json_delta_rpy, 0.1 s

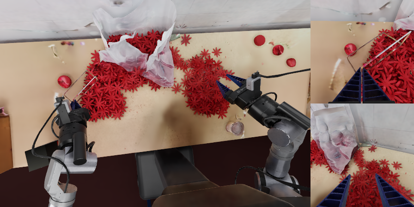R 416 -196 226, 75 42 -51, 42 -90 -12, 55. L 387 424 155, 75 17 -64, 15 -99 -8, 5. Camera 318 168 892, 4 -11 -99, -10 -99 10

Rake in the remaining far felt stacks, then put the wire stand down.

{"right": {"position": {"x": -4.8, "y": 4.7, "z": -4.3}, "rotation": {"roll": 1.8, "pitch": 0.1, "yaw": 2.3}, "grip": 0.42}, "left": {"position": {"x": -5.7, "y": -21.8, "z": 2.9}, "rotation": {"roll": 1.4, "pitch": -2.1, "yaw": -5.3}, "grip": 0.00}}
